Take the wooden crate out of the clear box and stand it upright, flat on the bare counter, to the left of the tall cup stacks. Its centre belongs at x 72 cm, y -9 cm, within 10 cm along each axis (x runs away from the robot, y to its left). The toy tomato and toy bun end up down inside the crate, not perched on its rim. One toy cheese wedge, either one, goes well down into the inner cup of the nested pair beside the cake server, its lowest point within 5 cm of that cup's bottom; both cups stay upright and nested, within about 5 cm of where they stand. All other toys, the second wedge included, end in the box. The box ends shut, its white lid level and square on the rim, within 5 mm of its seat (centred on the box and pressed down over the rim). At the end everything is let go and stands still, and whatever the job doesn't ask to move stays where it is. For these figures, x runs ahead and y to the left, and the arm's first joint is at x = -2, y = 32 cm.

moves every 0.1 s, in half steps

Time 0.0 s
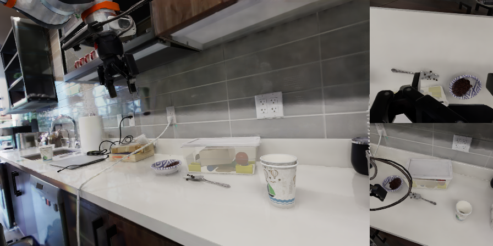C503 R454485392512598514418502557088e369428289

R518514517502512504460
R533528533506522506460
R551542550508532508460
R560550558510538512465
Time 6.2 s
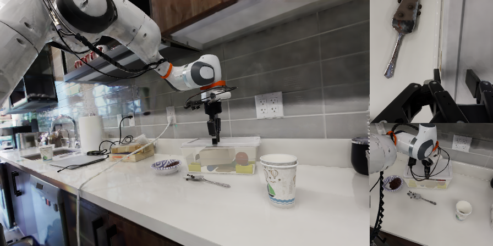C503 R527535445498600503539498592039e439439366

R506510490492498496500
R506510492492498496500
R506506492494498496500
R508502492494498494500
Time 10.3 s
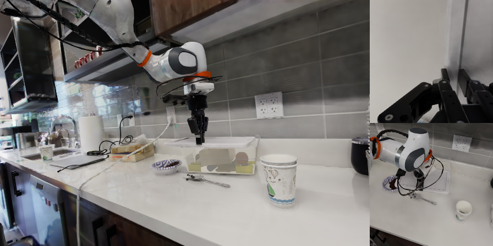C503 R508529418496600497549505587019e422421349

R426472424506510490490
R428474424506508490490
R428474426506508492490
R428474426508508492490
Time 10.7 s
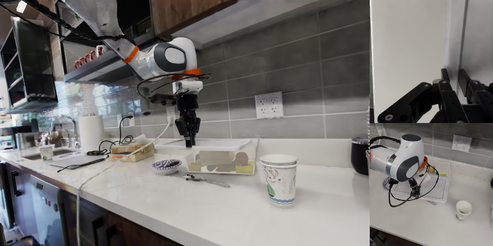C503 R499529407496600496553505585019e414417340

R430476426508508490490
R432476426508508490490
R432478424508510490490
R432478424508510490490
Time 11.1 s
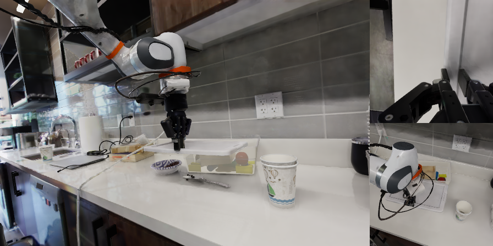C503 R489528396496600496557505582019e405414330

R434480424508510490490
R436482426508510490490
R438496430508510490490
R442510432508510490490
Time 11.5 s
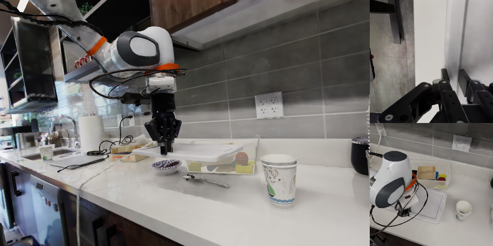C503 R480529386496600497561505579019e396414321

R454534449508506490490
R467554461508502490490
R481568477506500490490
R492576490506500492490
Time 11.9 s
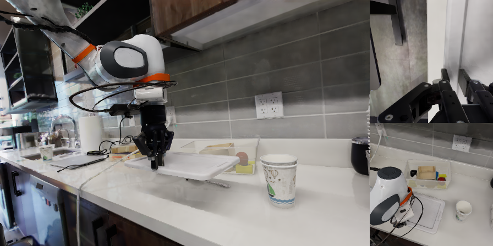C503 R474538380497600498563504578019e393414318

R500580496506500492490
R508584500504500494490
R510558502504500494490
R512554504504500494490
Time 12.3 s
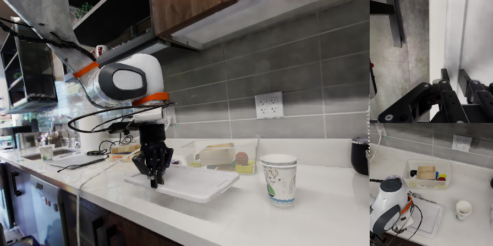C503 R473550379497600498563503578019e398414323

R514546506504500494490
R512544504504500494490
R510532504506500494490
R510528504506500494490
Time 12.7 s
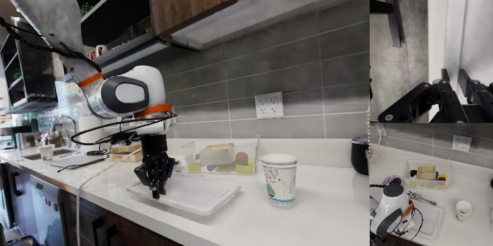C503 R474557379497600497563504578019e404414328

R510522506506500494490
R508518506506500494490
R508516508506500494490
R508514508506500494490
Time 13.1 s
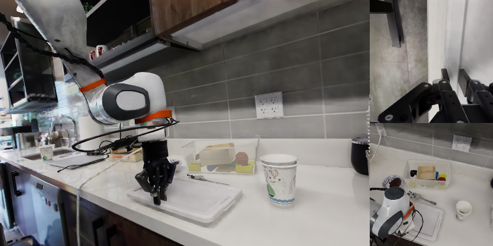C503 R474561379498600497563504578019e407414331

R508514508506500494490
R508512508506500494490
R506510508506500494490
R506504508506500496490
